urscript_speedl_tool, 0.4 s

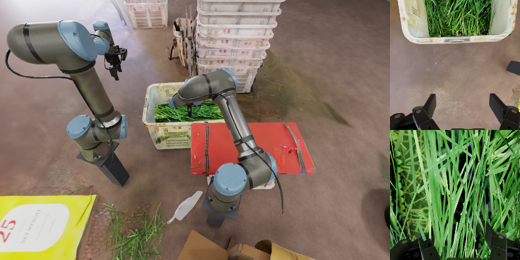R -39 1094 1027, -1 100 -1, 6 -1 -100, 73. L -492 722 1011, 0 100 0, 4 0 -100, 88. Camera 1305, 0 79 62, 100 0 0

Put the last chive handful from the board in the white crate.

speedl(in_tool([0.001, 0.001, 0.024, 0.00, 0.00, 0.00]), a=5) # right
rq_move(44) # right
speedl(in_tool([0.000, 0.000, 0.000, 0.00, 0.00, 0.00]), a=5) # left
rq_move(0) # left
